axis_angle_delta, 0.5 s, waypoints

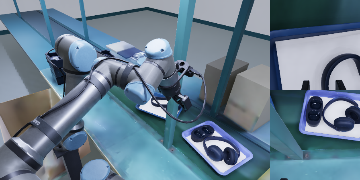R 369 -275 420, 46 -1 -89, -2 -100 0, 88. L 604 150 121, 28 12 -95, 91 28 30, 34. Camera -140 -644 905, 51 65 -56, 79 -62 0

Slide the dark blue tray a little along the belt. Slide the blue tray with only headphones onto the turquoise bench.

left position: -4.3 -15.3 -0.8; rotation: -0.02 -0.72 0.69 6.0; gripper: 3.5
